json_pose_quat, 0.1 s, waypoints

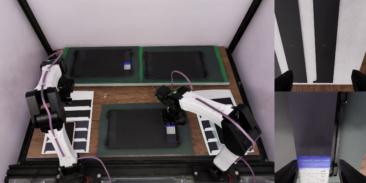R 214 -124 68, -3 -3 -100, -2 -100 3, 51. L 368 386 78, -2 1 -100, 100 2 -2, 73. Camera -161 38 953, 54 0 -84, -2 -100 -1
{"right": {"position": [0.214, -0.124, 0.068], "rotation": [0.014, 1.000, -0.012, -0.017], "gripper": 0.051}, "left": {"position": [0.368, 0.386, 0.078], "rotation": [0.008, -0.700, -0.714, 0.004], "gripper": 0.073}}

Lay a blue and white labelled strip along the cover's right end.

{"right": {"position": [0.213, -0.118, 0.078], "rotation": [0.004, 1.000, -0.005, -0.004], "gripper": 0.041}, "left": {"position": [0.373, 0.383, 0.076], "rotation": [0.000, -0.698, -0.717, 0.005]}}
